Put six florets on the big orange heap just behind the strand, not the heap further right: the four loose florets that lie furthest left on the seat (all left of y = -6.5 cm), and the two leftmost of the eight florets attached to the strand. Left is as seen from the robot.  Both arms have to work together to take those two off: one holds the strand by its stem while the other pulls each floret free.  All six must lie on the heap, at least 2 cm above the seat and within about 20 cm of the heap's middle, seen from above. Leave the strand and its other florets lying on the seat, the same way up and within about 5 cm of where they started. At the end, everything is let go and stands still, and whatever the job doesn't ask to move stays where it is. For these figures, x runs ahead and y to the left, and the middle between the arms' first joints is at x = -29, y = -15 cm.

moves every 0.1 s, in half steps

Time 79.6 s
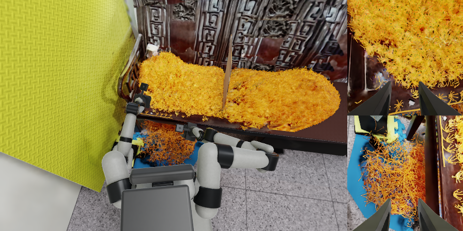C560 R507784382442576531517474595032e590702315 L457769436525567570594500467033e432742322

hold
hold
hold
hold
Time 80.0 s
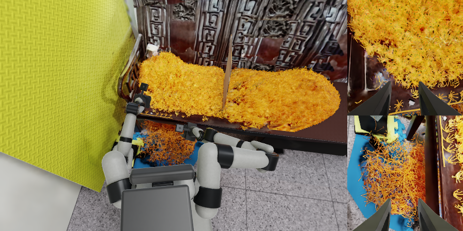C560 R507784382442576531517474595032e590702315 L457769436525567570594500467033e432742322

done
